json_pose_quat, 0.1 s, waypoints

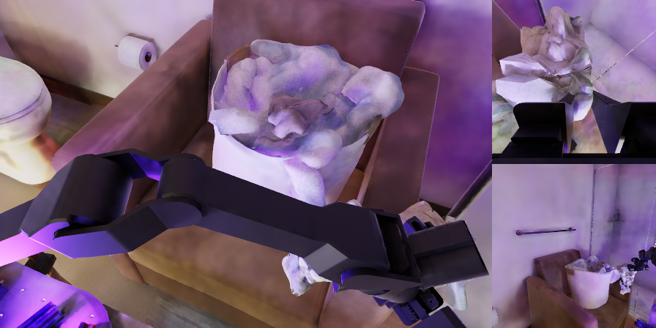R 248 -574 -15, 39 -45 -80, -72 -69 4, 16. Camera -29 -418 502, 61 23 -76, 35 -94 0
{"arm": {"position": [0.248, -0.574, -0.015], "rotation": [0.140, 0.875, -0.367, 0.282], "gripper": 0.016}}

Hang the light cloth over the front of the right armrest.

{"arm": {"position": [0.248, -0.574, -0.016], "rotation": [0.141, 0.877, -0.365, 0.280], "gripper": 0.000}}
